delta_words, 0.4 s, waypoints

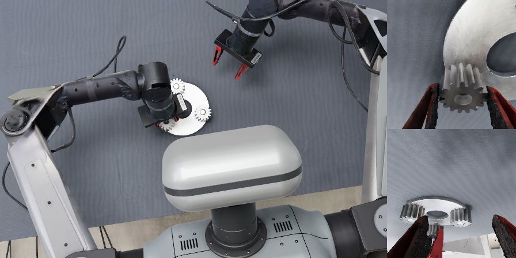R 80 1233 356, -30 86 -41, 81 0 -59, 55. L -66 1275 232, 6 98 -17, 94 1 35, 42. Camera 1314, 0 99 17, 100 0 0

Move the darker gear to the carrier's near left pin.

R right 0 open 1 L down 7 near 1 tipaway 0 close 42
